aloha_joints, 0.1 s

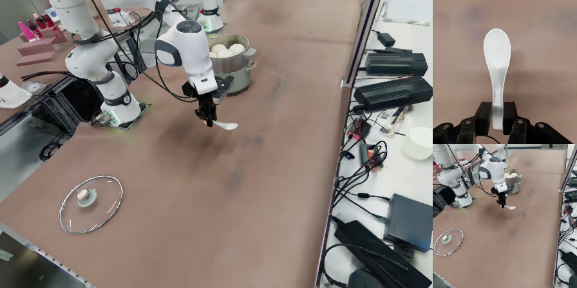R joints 6 7 -9 -133 3 139 -2, 523 -23 125, 1 1 -100, -3 -100 -1, 15. Camera 910 -598 746, -38 56 -74, 90 42 -14
[0.111, 0.122, -0.161, -2.314, 0.050, 2.434, -0.043, 0.23]

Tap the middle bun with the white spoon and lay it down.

[0.087, 0.247, -0.161, -2.259, 0.069, 2.498, -0.094, 0.00]
